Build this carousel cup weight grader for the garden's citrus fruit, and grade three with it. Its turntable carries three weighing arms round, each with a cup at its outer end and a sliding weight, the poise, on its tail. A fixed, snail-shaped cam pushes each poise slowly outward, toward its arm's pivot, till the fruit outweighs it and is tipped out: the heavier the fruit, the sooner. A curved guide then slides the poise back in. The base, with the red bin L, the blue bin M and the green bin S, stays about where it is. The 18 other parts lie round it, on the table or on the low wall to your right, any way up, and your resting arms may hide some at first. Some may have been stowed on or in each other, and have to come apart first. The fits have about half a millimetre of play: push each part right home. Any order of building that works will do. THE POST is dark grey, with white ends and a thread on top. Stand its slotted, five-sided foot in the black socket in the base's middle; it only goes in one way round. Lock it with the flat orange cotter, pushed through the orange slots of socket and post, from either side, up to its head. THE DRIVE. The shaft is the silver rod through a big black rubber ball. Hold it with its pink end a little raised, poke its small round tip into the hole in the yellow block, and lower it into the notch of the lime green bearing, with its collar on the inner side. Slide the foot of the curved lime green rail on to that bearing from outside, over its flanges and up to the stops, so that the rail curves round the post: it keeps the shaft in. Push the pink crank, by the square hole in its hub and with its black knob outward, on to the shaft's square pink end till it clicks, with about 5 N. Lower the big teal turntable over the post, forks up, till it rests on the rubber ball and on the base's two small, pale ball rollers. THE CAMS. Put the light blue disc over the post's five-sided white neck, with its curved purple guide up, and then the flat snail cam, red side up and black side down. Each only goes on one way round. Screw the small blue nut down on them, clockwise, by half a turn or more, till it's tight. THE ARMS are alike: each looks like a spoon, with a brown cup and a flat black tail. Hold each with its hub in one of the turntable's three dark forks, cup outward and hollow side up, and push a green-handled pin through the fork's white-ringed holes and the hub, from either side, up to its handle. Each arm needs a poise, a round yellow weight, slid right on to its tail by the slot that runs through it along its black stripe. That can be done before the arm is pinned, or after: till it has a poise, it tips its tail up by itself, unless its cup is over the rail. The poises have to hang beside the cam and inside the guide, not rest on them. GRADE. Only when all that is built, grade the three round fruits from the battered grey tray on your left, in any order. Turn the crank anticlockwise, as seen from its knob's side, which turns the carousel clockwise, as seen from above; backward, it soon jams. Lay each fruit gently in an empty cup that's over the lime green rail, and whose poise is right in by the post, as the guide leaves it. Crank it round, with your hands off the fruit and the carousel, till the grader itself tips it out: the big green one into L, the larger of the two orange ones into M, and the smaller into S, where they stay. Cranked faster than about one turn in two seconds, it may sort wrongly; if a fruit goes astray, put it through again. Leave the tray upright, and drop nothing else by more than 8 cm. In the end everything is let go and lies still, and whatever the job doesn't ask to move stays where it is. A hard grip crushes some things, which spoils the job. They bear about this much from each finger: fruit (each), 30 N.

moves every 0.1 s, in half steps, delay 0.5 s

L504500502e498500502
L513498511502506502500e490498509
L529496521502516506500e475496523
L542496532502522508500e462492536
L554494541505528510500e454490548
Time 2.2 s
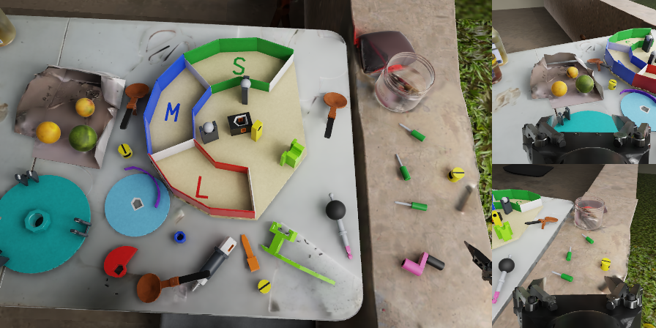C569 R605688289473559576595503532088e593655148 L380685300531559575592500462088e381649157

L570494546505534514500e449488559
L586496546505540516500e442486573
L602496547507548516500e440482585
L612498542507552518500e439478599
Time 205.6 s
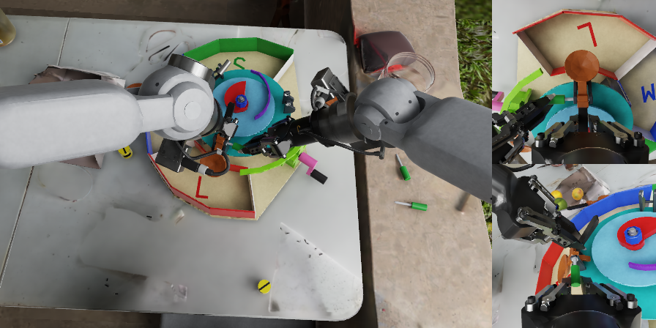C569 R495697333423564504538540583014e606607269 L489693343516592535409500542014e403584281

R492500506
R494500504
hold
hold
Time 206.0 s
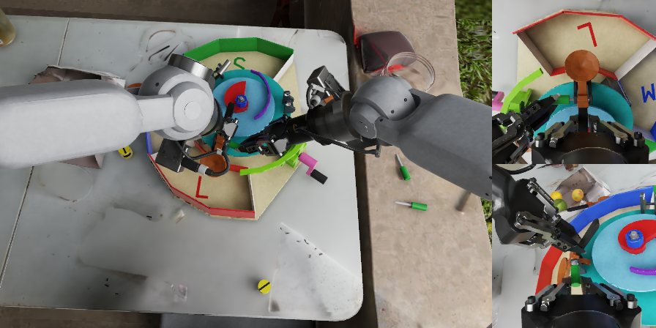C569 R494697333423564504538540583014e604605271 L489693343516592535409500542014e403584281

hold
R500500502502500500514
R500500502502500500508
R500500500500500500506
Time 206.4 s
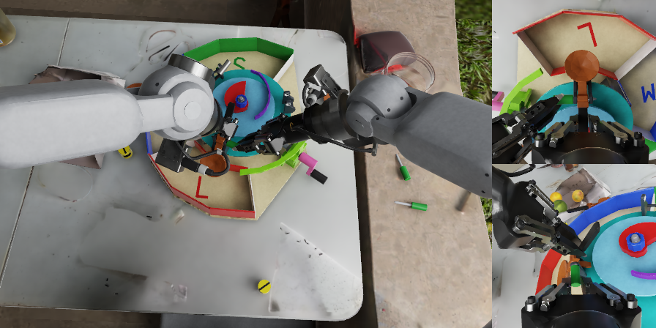C569 R492697334423564504538540583014e604605272 L489693343516592535409500542014e403584281

hold
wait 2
R520484497
R540466496
R530474502
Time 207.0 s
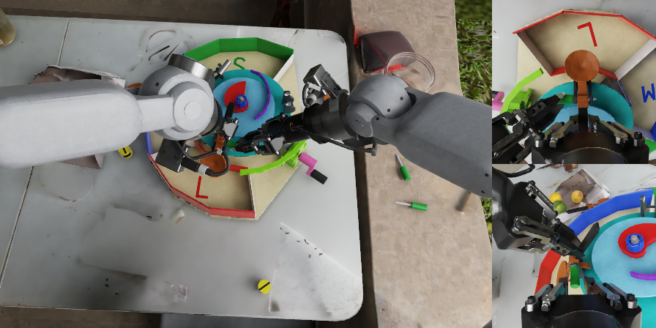C569 R492697334423564505538540583022e604605271 L489693343516592535409500542014e403584281

R510492501
hold
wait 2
L500500500500500500514
L500500500500500500508
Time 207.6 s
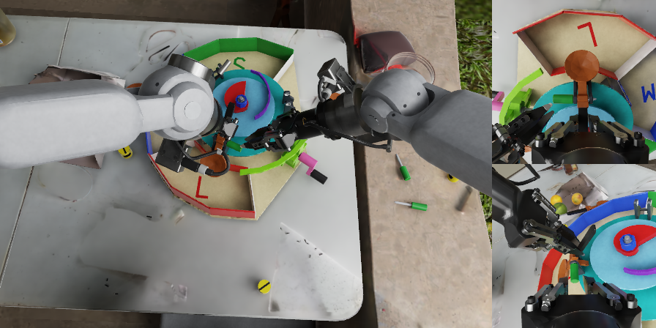C569 R497692334423564505538540583022e606604268 L489693343516592535409500542014e403584281

L500500500500500500505
L498500500
L498500500
L500502500
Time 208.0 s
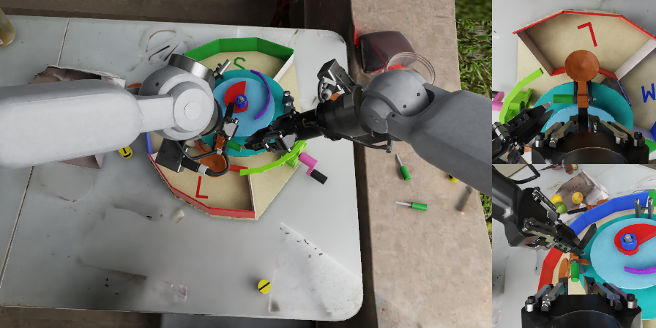C569 R497692334423564504538540583022e606604268 L489693343516592535409500542015e403584281

L494476492
L491452482
L495426490
L500418498
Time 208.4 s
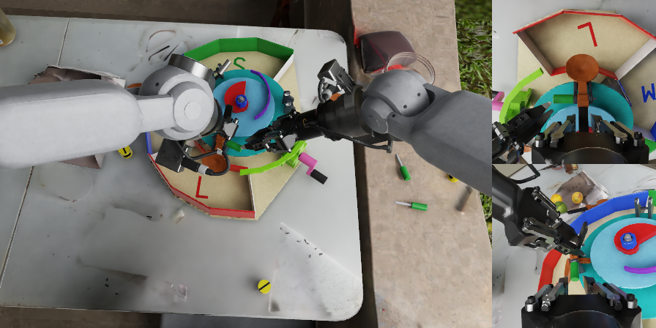C569 R497692334423564504538540583022e606604268 L489693343516592535409500542021e402583281

L502410506
L500408506
L500444506e503474472
L500480506e505486486
L496502502
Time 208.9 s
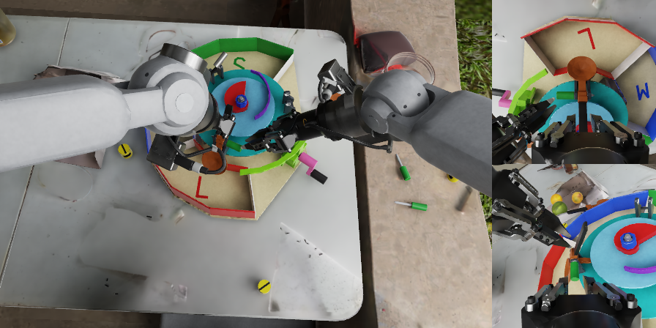C569 R497692334423564504538540583022e606604268 L488683340516593534409500542021e401579276

hold
hold
hold
R542500506498502500500e517506481
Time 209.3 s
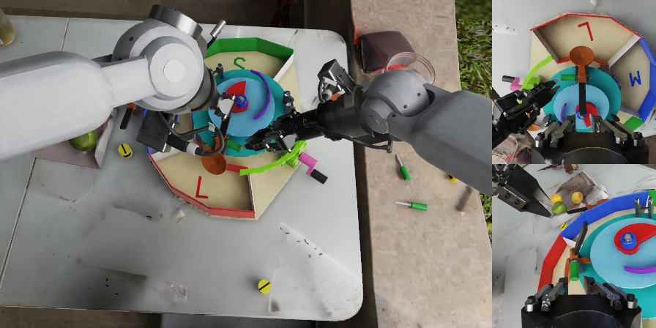C569 R497692334423564504538540583022e607604267 L488669340517592535409500542021e400574270

R636502509496508500500e557526433
R708508507492516500500e582544392
R674512497492516500500e563540405
R578506498496510502500e526518457
R514498501
R498496502
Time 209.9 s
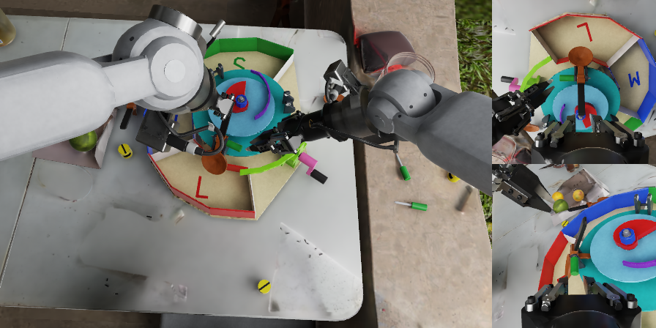C569 R500692333423564503537541583022e608604266 L488669340516592535409500542021e401574270

R498498502
hold
hold
R514528497498502500500e504512500
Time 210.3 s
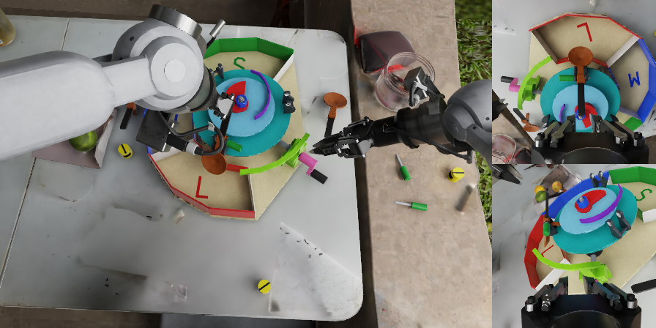C569 R531695332424565507545545577022e620611250 L488669340516592535409500542021e401574270

R545594482492508498500e514542493
R572646464486514495500e523564481
R564626461486514497500e519554481
R529556481492508500500e508524490
R506510500
R500498504
